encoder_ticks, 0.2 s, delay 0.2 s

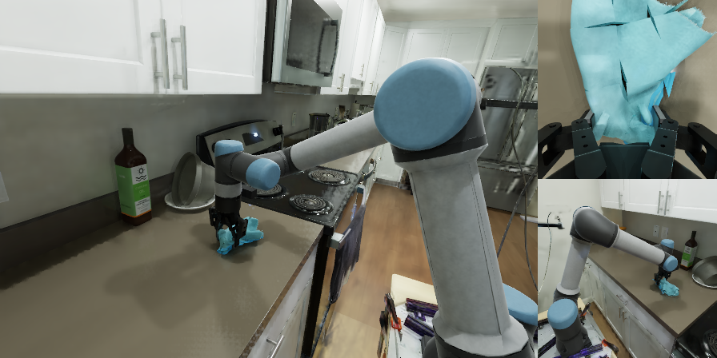R joints -196 -65 95 -120 -90 83, 630 -44 27, 0 0 -100, -99 16 0, 54. Camera 253 539 480, 37 -86 -34, -91 -42 7
-185,1306,3134,680,1025,2993,54

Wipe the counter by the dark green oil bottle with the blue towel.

-192,1306,3130,682,1025,2986,48
